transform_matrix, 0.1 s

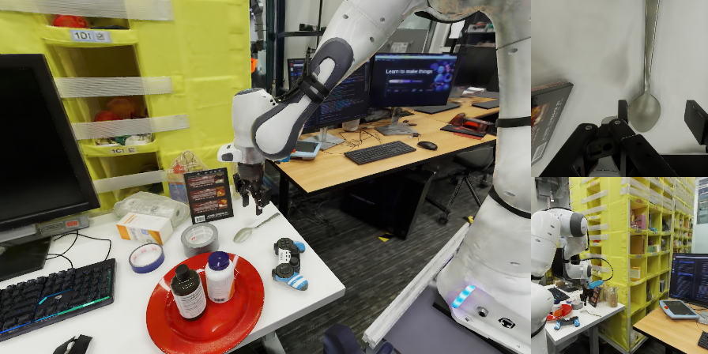R 229 -510 87, 0 1 -100, -11 99 1, 56. Camera 579 -16 533, -55 -68 -49, -78 63 0
matrix: -0.994 -0.110 0.004 0.229 -0.110 0.994 0.006 -0.510 -0.005 0.006 -1.000 0.087; gripper: 0.056

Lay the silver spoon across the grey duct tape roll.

matrix: -0.994 -0.110 -0.001 0.227 -0.110 0.994 0.000 -0.509 0.001 0.000 -1.000 0.077; gripper: 0.046
